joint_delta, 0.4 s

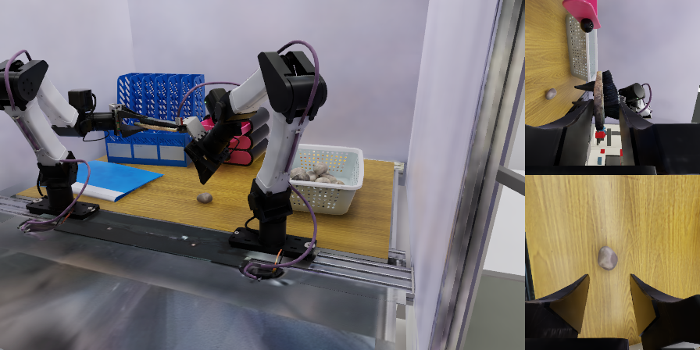R joints 50 69 40 -22 -17 -37, 169 -57 97, 16 65 -74, 98 -3 19, 53. L joints 12 64 15 45 67 -87, 248 186 207, 57 -82 -3, 2 -2 100, 32. Camera -763 -522 493, 89 28 -36, 31 -95 0

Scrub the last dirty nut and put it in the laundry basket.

R506729579515488506501 L500500500500500500468
